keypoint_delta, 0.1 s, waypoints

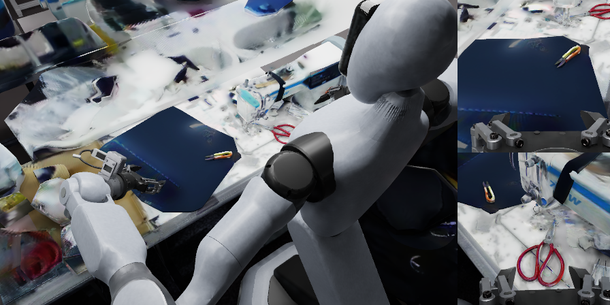R 311 895 910, -70 71 11, 14 -1 99, 68. L -225 880 619, 32 69 65, 86 8 -50, 90. Camera 1046, 0 78 63, 100 0 0

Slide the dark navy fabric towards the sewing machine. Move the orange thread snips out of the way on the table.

R435515472522509484498511468 L495526555514507449546509491
